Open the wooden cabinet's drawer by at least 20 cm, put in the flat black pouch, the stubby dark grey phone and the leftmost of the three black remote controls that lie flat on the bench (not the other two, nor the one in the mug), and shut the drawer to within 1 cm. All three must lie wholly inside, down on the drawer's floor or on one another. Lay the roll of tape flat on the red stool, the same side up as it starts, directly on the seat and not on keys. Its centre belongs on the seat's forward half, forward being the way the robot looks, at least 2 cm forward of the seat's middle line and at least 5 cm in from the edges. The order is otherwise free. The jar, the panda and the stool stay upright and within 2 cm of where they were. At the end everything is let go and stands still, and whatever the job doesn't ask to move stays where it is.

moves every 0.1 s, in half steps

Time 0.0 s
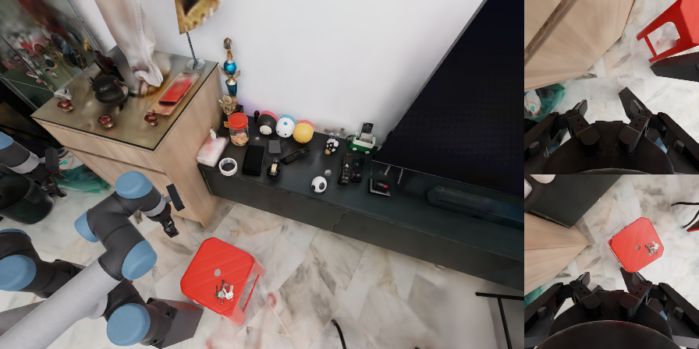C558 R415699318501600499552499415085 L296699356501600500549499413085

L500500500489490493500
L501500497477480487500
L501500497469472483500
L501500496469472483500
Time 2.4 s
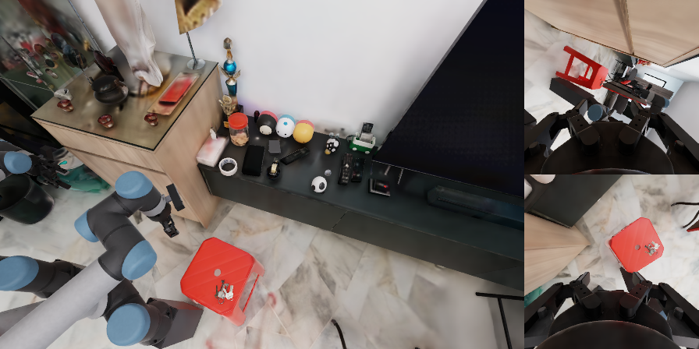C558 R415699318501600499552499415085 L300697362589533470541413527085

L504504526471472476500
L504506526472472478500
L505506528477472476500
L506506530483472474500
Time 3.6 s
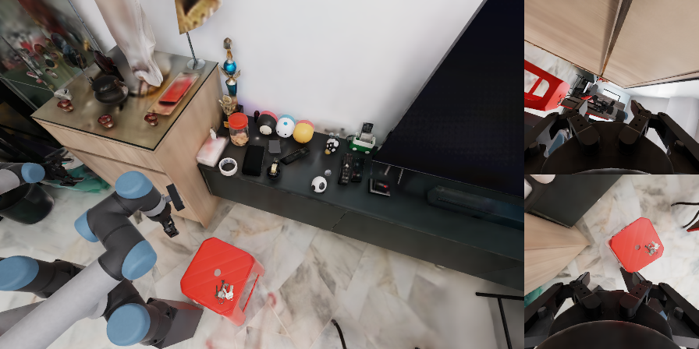C558 R415699318501600499552499415085 L302698377600496506494410542085

L506504523514478491500
L505506522512480492500
L504506520513480496500
L504506524518478498500
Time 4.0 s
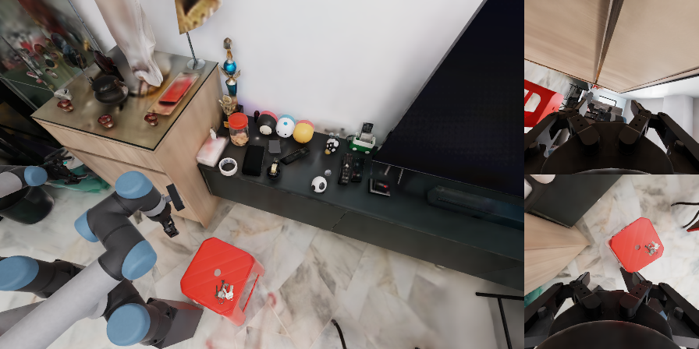C558 R415699318501600499552499415085 L303698381598491518485406532085

L504506520516480499500
L504506520515480499500
L504506518516478503500
L504506520516478503500
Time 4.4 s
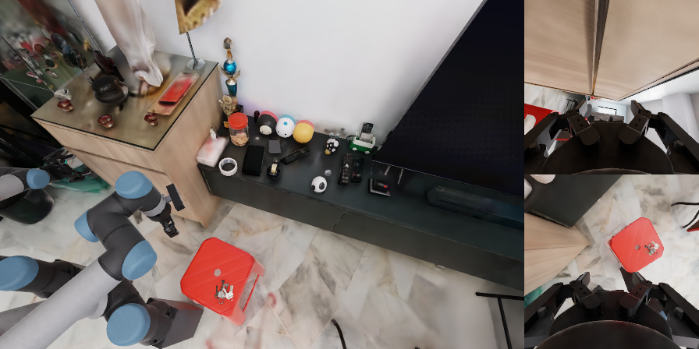C558 R415699318501600499552499415085 L303698385595488529482404521085

L505506515516480505500
L505506515515480506500
L504506518517478507500
L503506510508488506500
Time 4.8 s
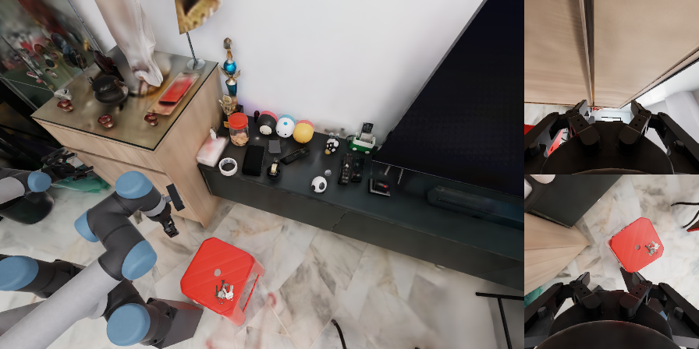C558 R415699318501600499552499415085 L304699389590488541484402506085

L502506508508488506500
L502506508507486508500
L502506512511482509500
L501506510509484510500
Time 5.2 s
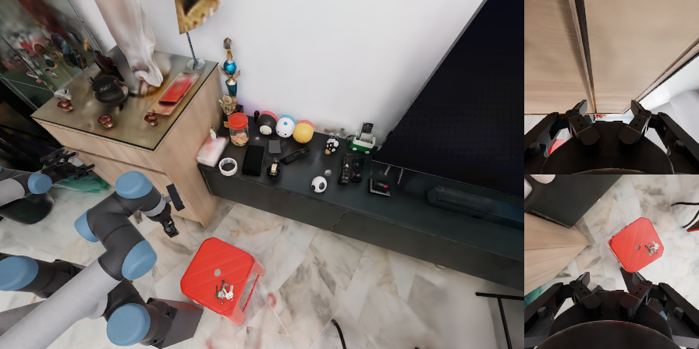C558 R415699318501600499552499415085 L304699392587489548488401499085

L501506504506492504500
L501506504504492505500
L501506504502490508500
L502506508503486510500
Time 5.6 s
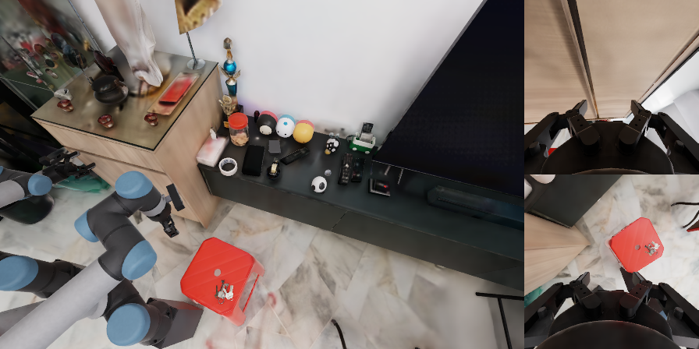C558 R415699318501600499552499415085 L305699393584491554493400495085

L502506506504488507500
L502506506504490505500
L501506502504490505500
L500506500501492504500
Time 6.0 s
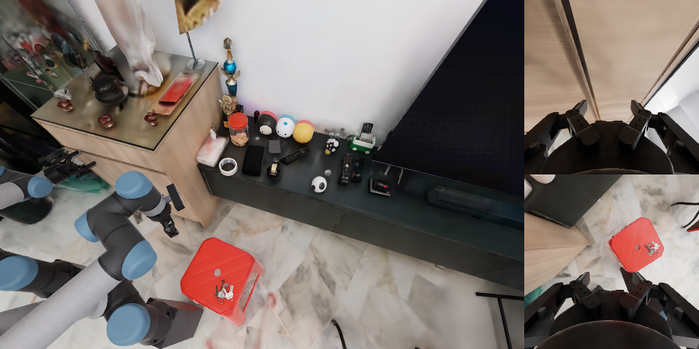C558 R415699318501600499552499415085 L305699395580492559496400491085

L502498506
L506492511
L505494509
hold
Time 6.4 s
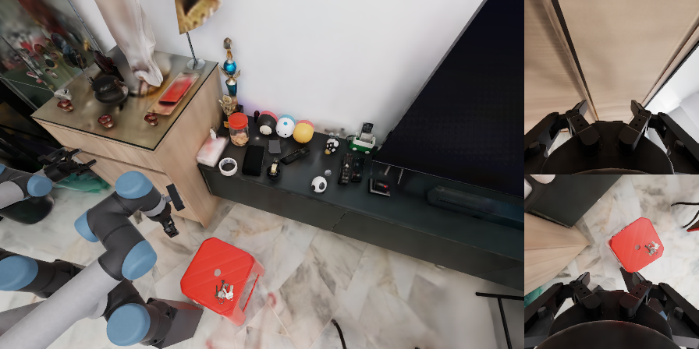C558 R415699318501600499552499415085 L306698397580492560497400491085

L500504500
L499504498
L499504498
L499504498
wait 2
L502502506
L504502511
L505500515
L505498515
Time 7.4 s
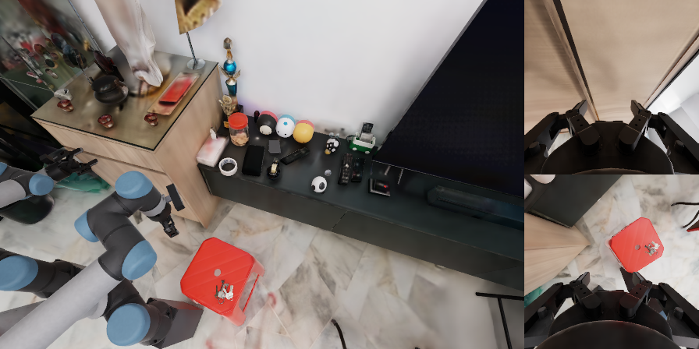C558 R415699318501600499552499415085 L306698398580493560497400492085

L506496511
L506496511
L506496511
L504498513
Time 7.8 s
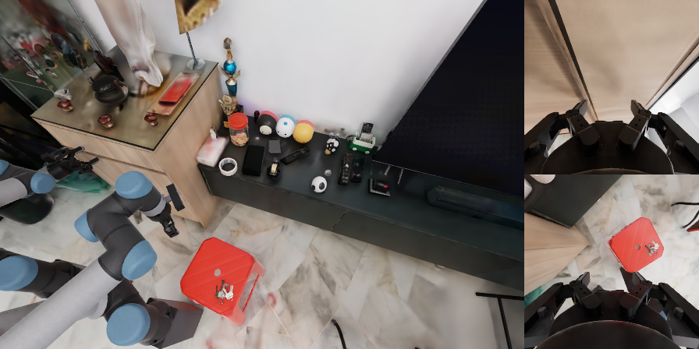C558 R415699318501600499552499415085 L307698400580493560497400492085

L504498511
L503496510
L503496510
L503496510
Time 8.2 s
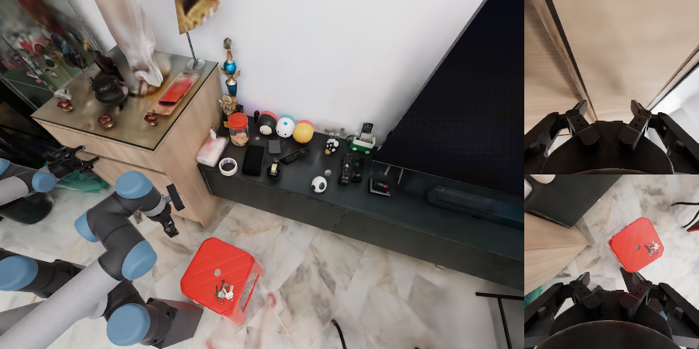C558 R415699318501600499552499415085 L307698401580493560497400492085

L502498508
L504496507
L504496507
L502496508
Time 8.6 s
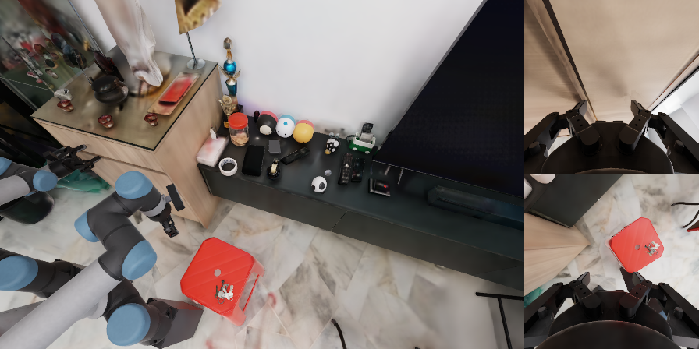C558 R415699318501600499552499415085 L307698402580493560497400492085

L502496506
L502496506
L502494506
L501494504
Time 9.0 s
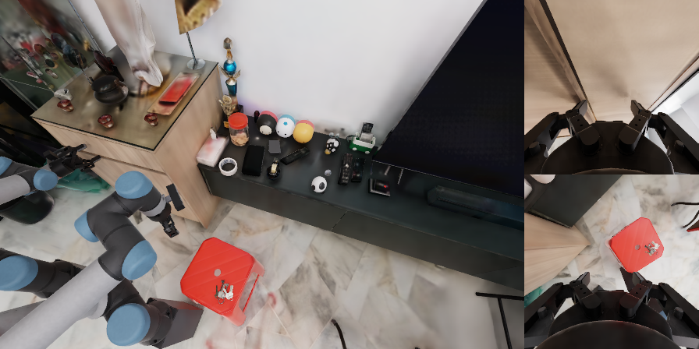C558 R415699318501600499552499415085 L308698403580493560497400492085

L501492504
L501492502
L501492502
L501492502
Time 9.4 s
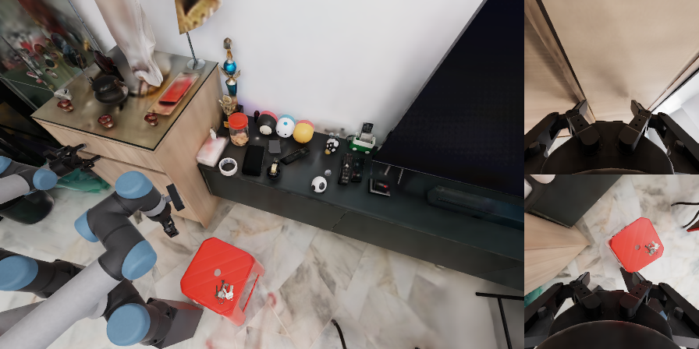C558 R415699318501600499552499415085 L308698403580493560497400492085

L501492502
L501492502
L501494502
L501494502
L501494502
L501494502
L501494502
L500494500
L500494500
L499494498
L498494494
L494494483
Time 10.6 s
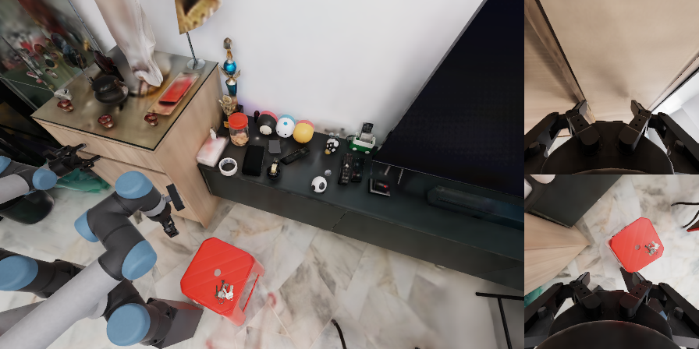C558 R415699318501600499552499415085 L307697403580493560497400493085

L492494475
L489494468
L489494468
L489494466
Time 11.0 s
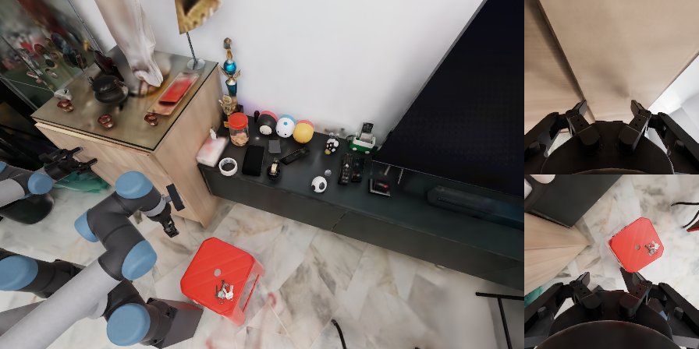C558 R415699318501600499552499415085 L306697398580493560497400493085

L489496466
L492496475
L492494475
L491496473
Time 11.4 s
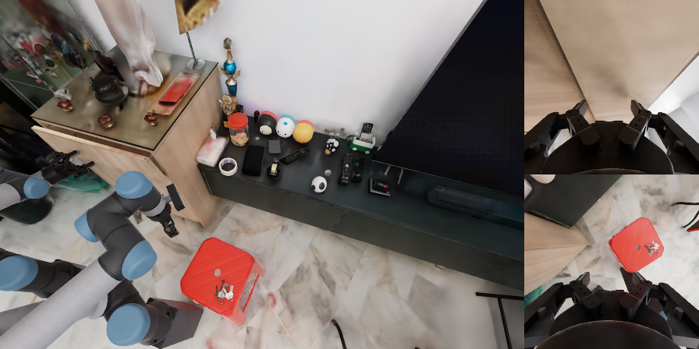C558 R415699318501600499552499415085 L304697393580493560497400492085

L489496466
L489496466
L489496466
L489496466
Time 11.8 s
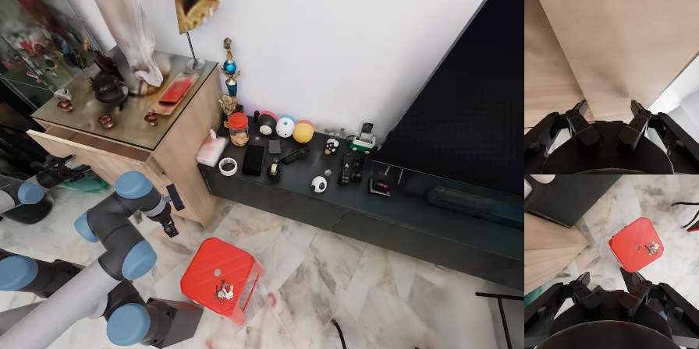C558 R415699318501600499552499415085 L303697387580493560497400492085

L489496466
L489496466
L489496466
L489496466
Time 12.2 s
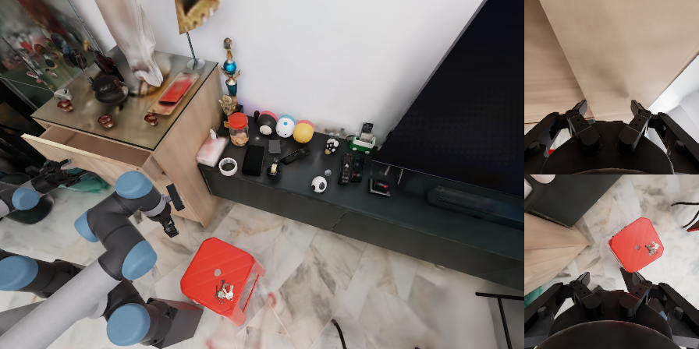C558 R415699318501600499552499415085 L301697382580493560497400492085

L489496466
L489496466
L489496466
L489496466
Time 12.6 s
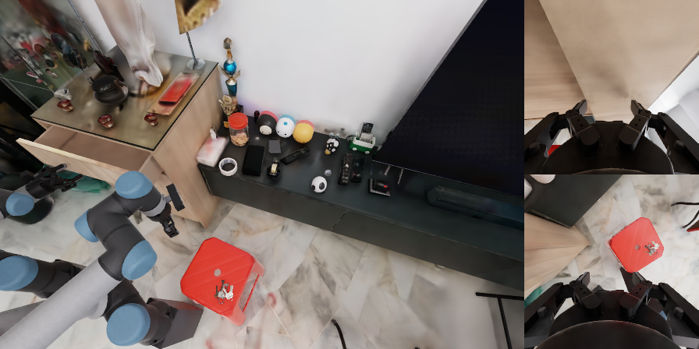C558 R415699318501600499552499415085 L299697376580493560497400492085

L489496468
L489496468
L493496479
L493496477
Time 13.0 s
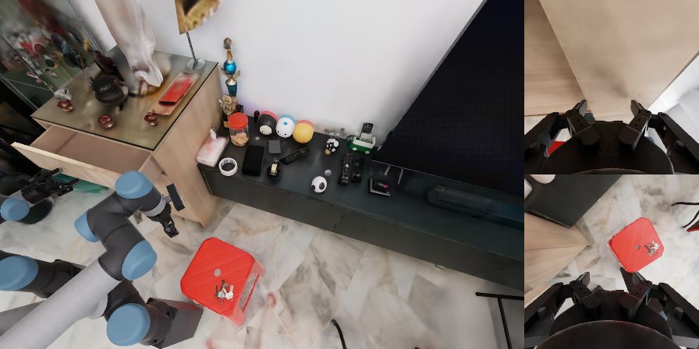C558 R415699318501600499552499415085 L297697371580493560497400492085

L492496475
L489496466
L489496468
L489496468
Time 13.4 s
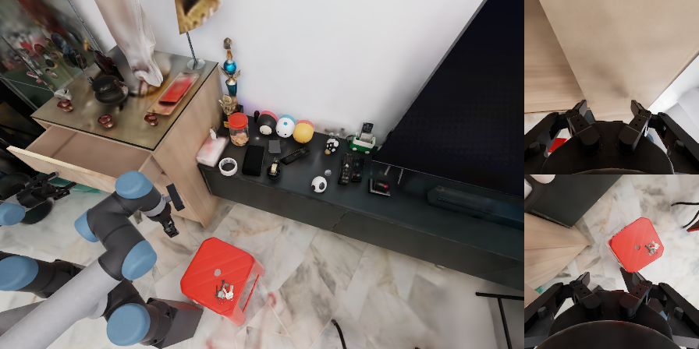C558 R415699318501600499552499415085 L296697366580493560497400492085

L489496468
L489496466
L489496466
R500500500500500500486 L489496468
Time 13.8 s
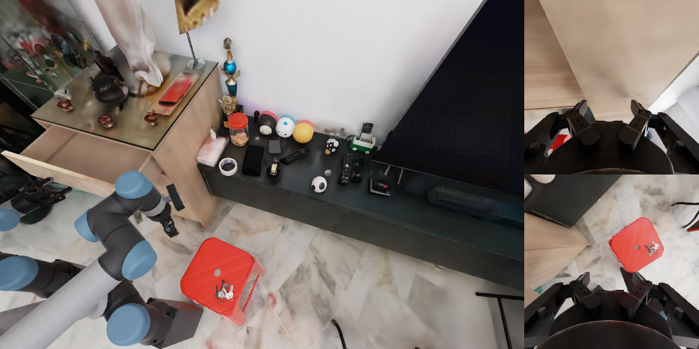C558 R415699318501600499552499415084 L294697360580493560497400492085

R500500500500500500486 L489498468
R500500500500500500487 L489498468
L489498468
L489498468
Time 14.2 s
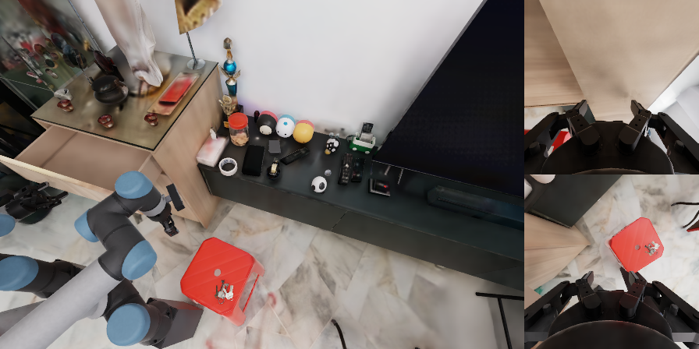C558 R415699318501600499552499415071 L292697354580493560497400492085

L489498468
L489498468
L489498468
L493498479
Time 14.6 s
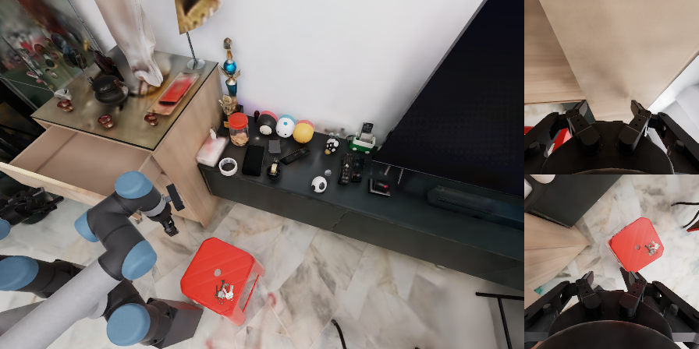C558 R415699318501600499552499415071 L290697349580493560497400492085

R500500500500500500486 L494498483
R500500500500500500486 L494498483
R500500500500500500473 L495502485
R500500500500500500485 L498508492
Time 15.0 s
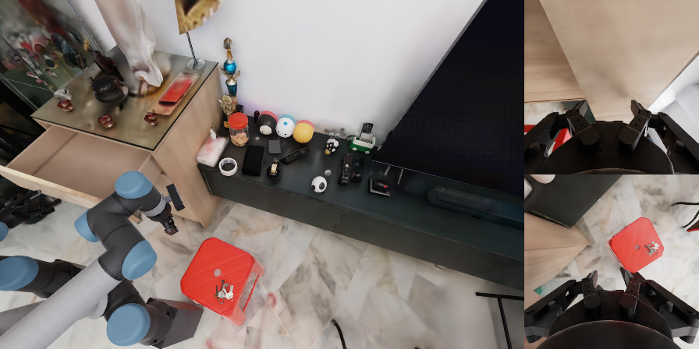C558 R415699318501600499552499415049 L289697346580493560497400492085

R500500500500500500473 L500512500
R500500500500500500485 L499514498
R500500500500500500473 L498512494
R500500500500500500485 L496510489
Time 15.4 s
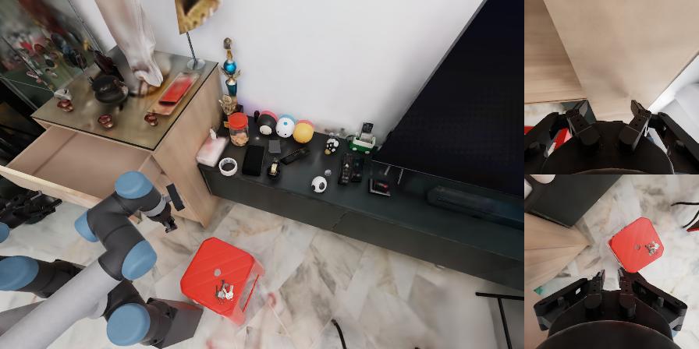C558 R415699318501600499552499415021 L289698346580492560497401490085

R500500500500500500473 L494508483
R500500500500500500485 L494510481
R500500500500500500487 L494510481
L495510485
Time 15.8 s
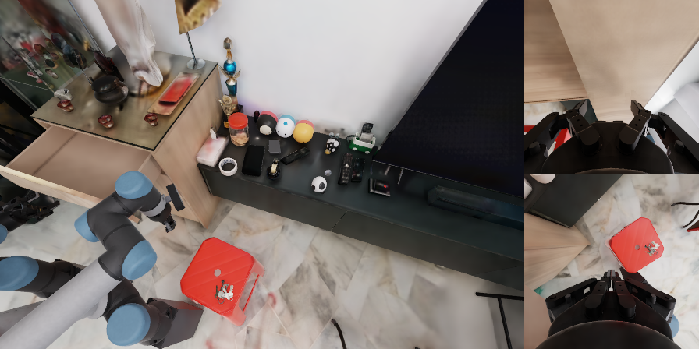C558 R415699318501600499552499415001 L288698344580492560497401490085

L496504489
L497502490
L498498492
L498498494
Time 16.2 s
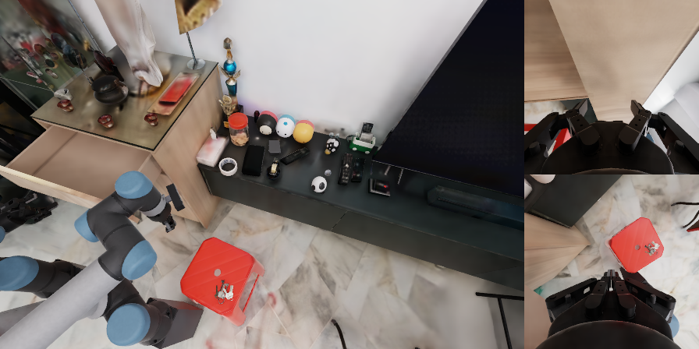C558 R415699318501600499552499415001 L288697342580492560497400491085

L499496496
hold
L499500498
L499500498
